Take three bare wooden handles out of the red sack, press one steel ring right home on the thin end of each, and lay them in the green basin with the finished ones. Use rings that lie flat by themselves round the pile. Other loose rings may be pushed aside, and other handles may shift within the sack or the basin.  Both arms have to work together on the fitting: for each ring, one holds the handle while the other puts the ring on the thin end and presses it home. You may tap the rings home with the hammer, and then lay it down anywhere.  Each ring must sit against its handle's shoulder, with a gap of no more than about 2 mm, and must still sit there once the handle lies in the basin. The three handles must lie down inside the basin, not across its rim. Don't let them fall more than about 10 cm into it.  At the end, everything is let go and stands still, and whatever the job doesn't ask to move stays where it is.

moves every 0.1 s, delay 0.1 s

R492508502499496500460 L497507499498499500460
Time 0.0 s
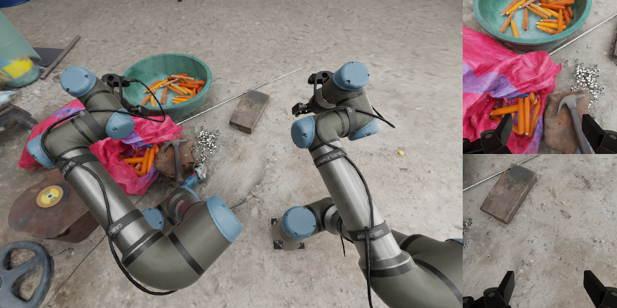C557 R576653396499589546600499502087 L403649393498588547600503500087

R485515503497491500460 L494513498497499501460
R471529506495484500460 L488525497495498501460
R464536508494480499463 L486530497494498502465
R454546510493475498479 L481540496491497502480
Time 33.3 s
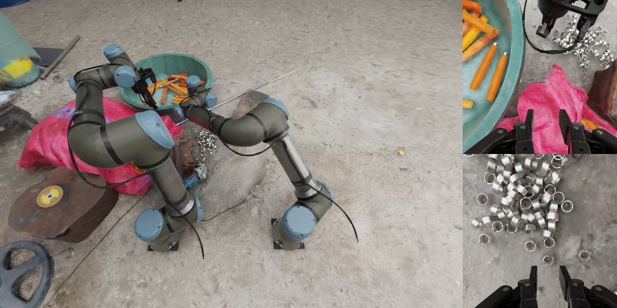C557 R450743468500600499400500499031 L397689446520598506547495412036

L476506432500478498500
L476507433500478498500
L476507433501477498500
L476509433501478497500
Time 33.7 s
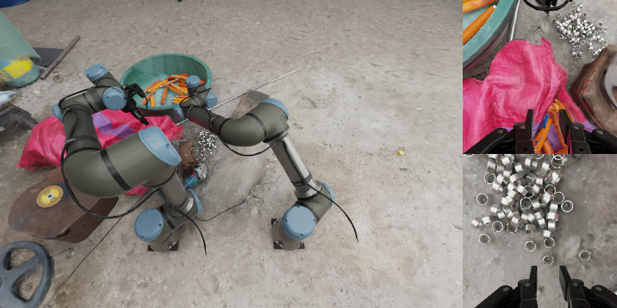C557 R450743468500600499400500499031 L389692421521597511570493429036

L476510433501478497500
L479523441501481498500
L482535449501483499500
L489550469500490499500
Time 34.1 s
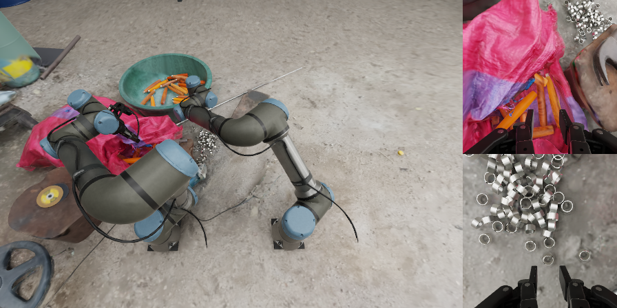C557 R450743468500600499400500499031 L381699397520596518586492449036

L494556482500494499500
L499561495
L499561498
L500555501
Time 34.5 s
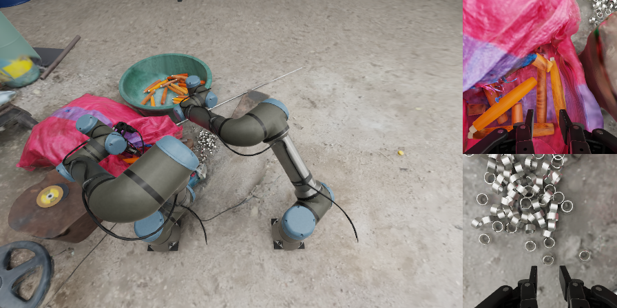C557 R450743468500600499400500499031 L379719390519596519589491456036

L501550500
L501538500
L501531500
L500515501
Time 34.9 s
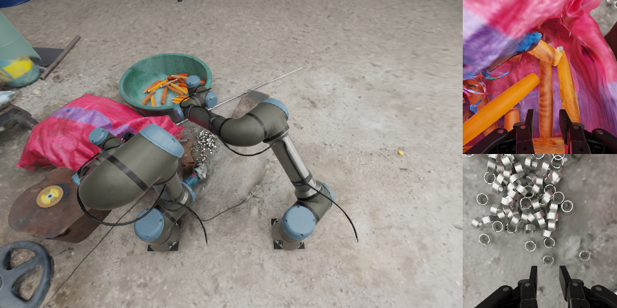C557 R450743468500600499400500499031 L379737390519596519589491456036

L500506500
L500499501
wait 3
R500503499 L501502501
R500507499 L502506502500500499500
R499510499 L503510502499500498500
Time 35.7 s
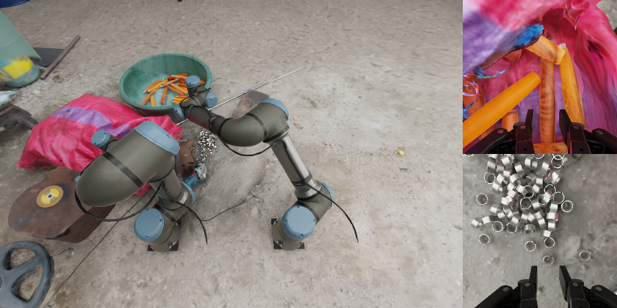C557 R450743468500600500400500499031 L379740391519596519589491456036

R499510499 L504511501498500497500
R499510499 L504510501
R499510499 L503509502
R499511499 L503510502500499499500
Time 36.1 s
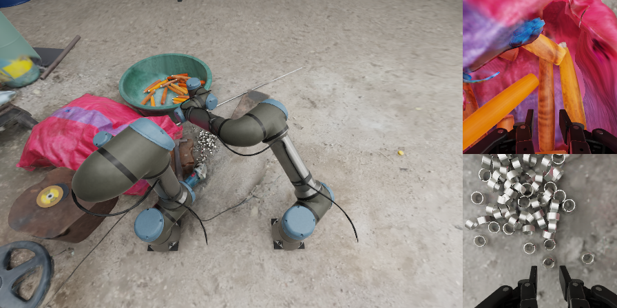C557 R450746468500600500400500499031 L380743391522596518589488456036

R499510498 L503511501
R499511498 L504511501
R499510498 L503510501
R499511499 L504510501
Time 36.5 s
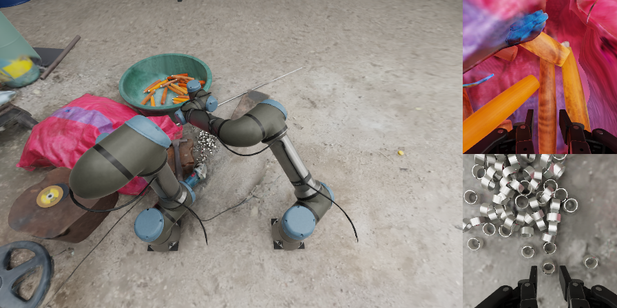C557 R450750468500600500400500499031 L381747392522596518589487457036

R499510499 L503511501
R500507499 L503508500
R500504499 L502504500
hold
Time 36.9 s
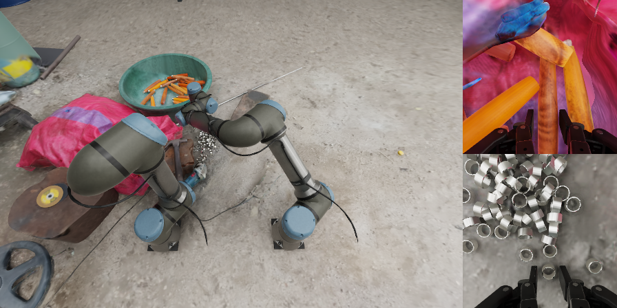C557 R450753468500600500400500499031 L381750393522596518589487457036

hold
hold
hold
R499500499500500500468 L500500500500500500464
R500500499500500500468 L500500500500500500464
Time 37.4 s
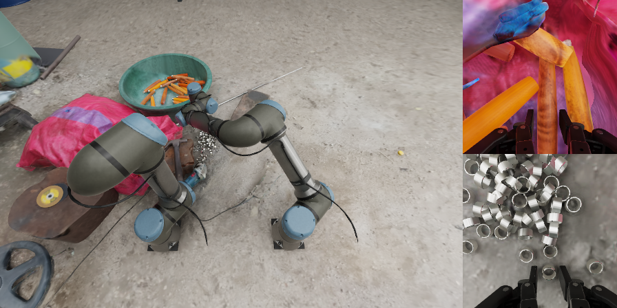C557 R450753468500600500400500499030 L382750393522596518589487457035

R500500499500500500470 L500500499500500500466
R500499500501500500483 L500500499500500500475
R500499500500500500483 L500500499500500500475
R500499500500500499483 L500499500500500500475
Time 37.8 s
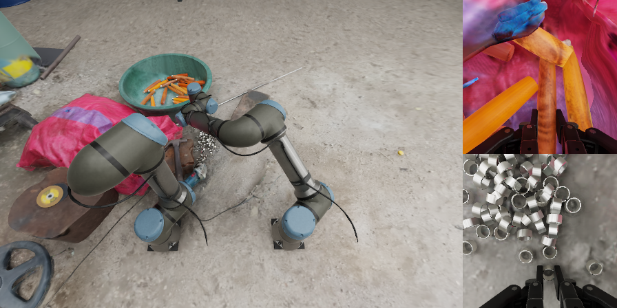C557 R450753467500600500400500499017 L382750392522596518589487457025

R500490500 L501492503497499501490
R500481501 L502485507494497502490
R500467500 L502477508489496503490
R500457500500502501490 L502474505486496504490
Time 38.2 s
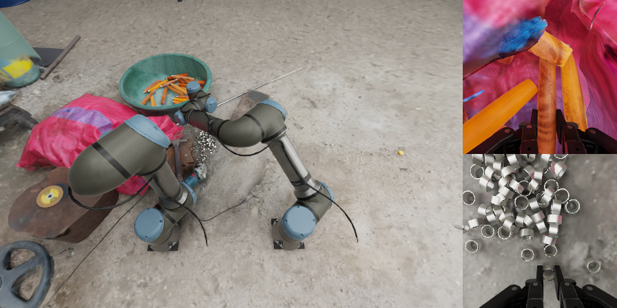C557 R450750467501600499400501499017 L382747394521597514590486460025

R501449497497506501490 L501470496479497506490
R503447495495510501490 L500469487474498508490
R506444491492516502490 L498467480471498508490
R509443487490521502490 L498466478472499508490
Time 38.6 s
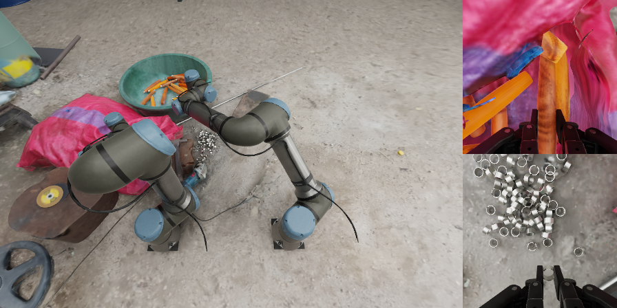C557 R451733466500600495400500507017 L383736391515598487593482468025

R510442484487526504490 L496456482485503504490
R511443483486528505490 L494447486498507500490
R511444482486530507490 L491439488510510496490
R511444482486530508490 L491437489513510495490
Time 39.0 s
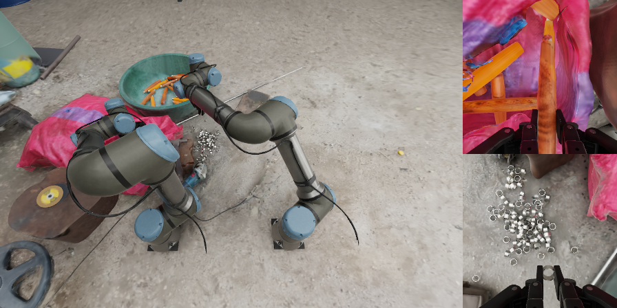C557 R454713460492598480408500539017 L382720384510595471592480466025

R511444482487530509490 L499441501517514493490
R511443483488529510490 L507446512519517492490
R512444482489530511490 L524463534523523489490
R511445483490530513490 L535476547525525487490
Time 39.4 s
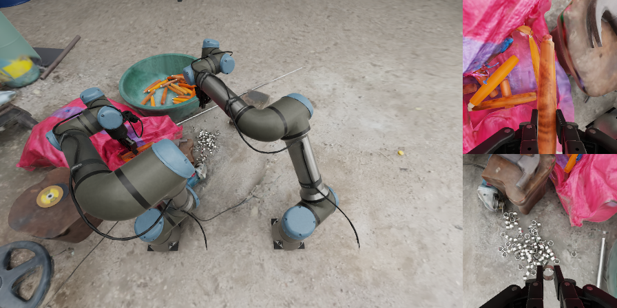C557 R458693454472591471429501570017 L383700385515598489582481446025

R512445482492530514490 L544486558525528483490
R511445483493529514490 L544485558523527481490
R512445483494529514490 L545485558521527478490
R511445484495530515490 L546484558520526477490
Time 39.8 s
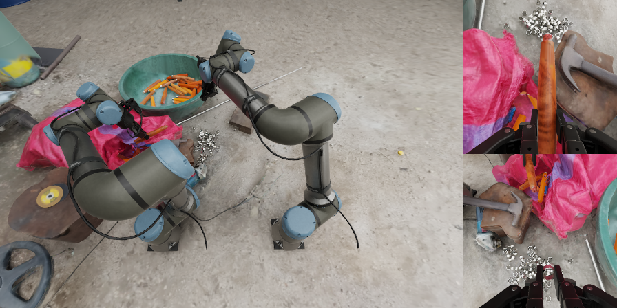C557 R462674447447581477460500592017 L397693406536593511555488417025

R503453484497528515490 L546484558517526475490
R495462485498527514490 L546484558514526474490
R482485490499517510490 L542485554510524474490
R474502494500509505490 L539487549508522475490
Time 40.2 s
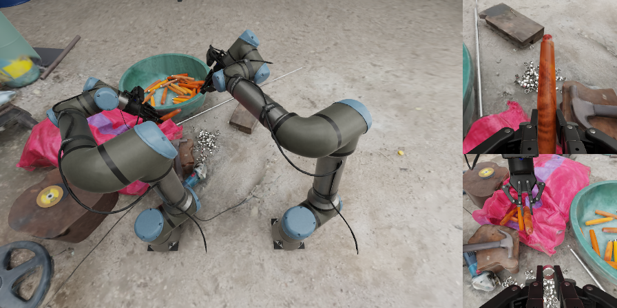C557 R463658442428569495494500600017 L414688427567573512522496403025

R474514499 L529490536505516481490
R479514500 L522493528503512486490
R490508500 L510496513501505493490
R495503500 L504499507500502497490
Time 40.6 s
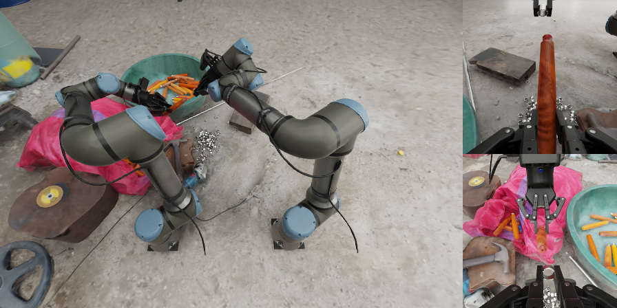C557 R455662441426567499498500600017 L423684440583555502502500400025

hold
hold
hold
R494500500500500501490
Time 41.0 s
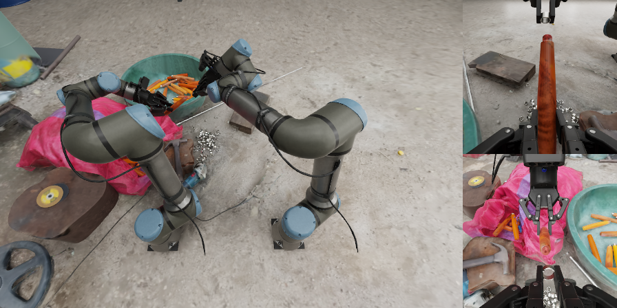C557 R454662441426567499498500600017 L424684441584554501502500400025

R489502499500500502490
R484503499500500503490
R484504498500500503490
R486505499
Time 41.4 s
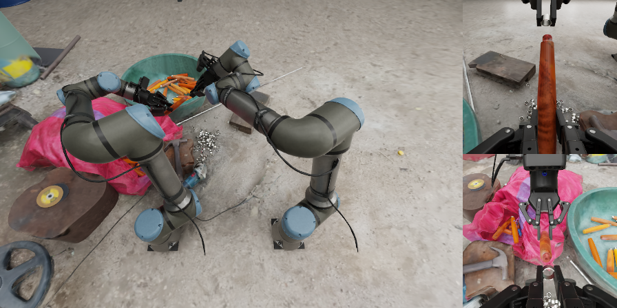C557 R450663441424565499499500600017 L424684441584554501502500400025

R489506498499500502490
R492506499
R494505499
R495505500
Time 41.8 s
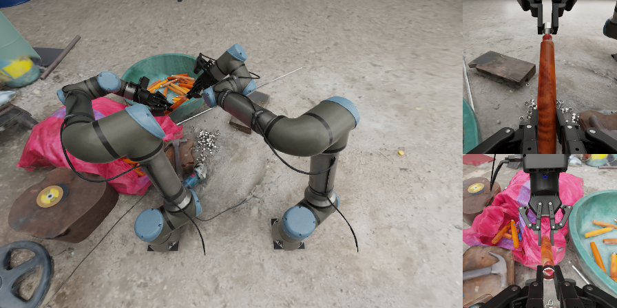C557 R446664440423564499499501600017 L424684441584554501501500400025

R495505500
R494505500
R494505500
R494507499
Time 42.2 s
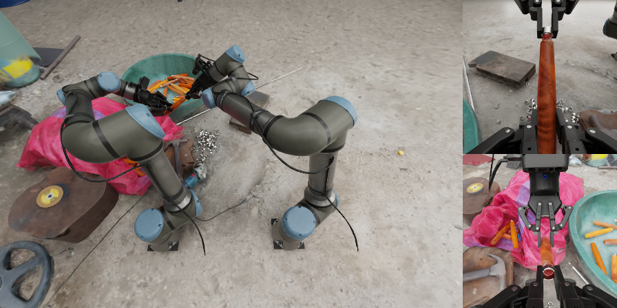C557 R445665441423564499499500600017 L424684441584555501501500400025

R493507499 L502498500
R493508498 L502498500
R492510498 L503497500
R495506499 L502498500
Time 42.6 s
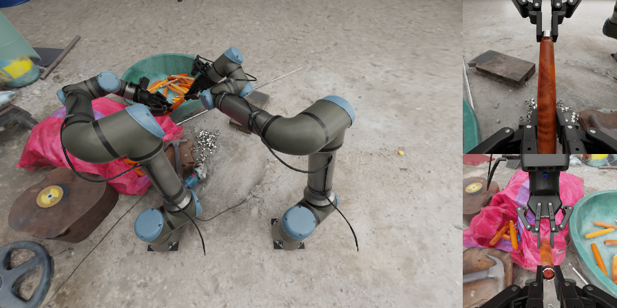C557 R443667441423564499499500600017 L424684441584555501501499400025

R498503499 L501498500
R499503499 L501498499
R499503499 L501498499
R499503499 L501498499
R499503499 L501498500
R499503499 L501498500
R499503499 L501498500
R499503499500499499515 L501498499
